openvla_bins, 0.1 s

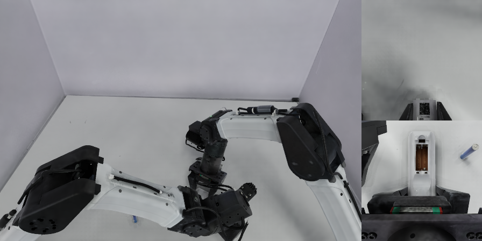R 63 229 736, -23 93 28, -86 -33 38, 50. L 147 266 665, 51 27 82, 61 55 -57, 24. Camera 671, 2 -76 -66

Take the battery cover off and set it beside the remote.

128 128 128 128 128 128 104 128 129 129 128 128 127 47
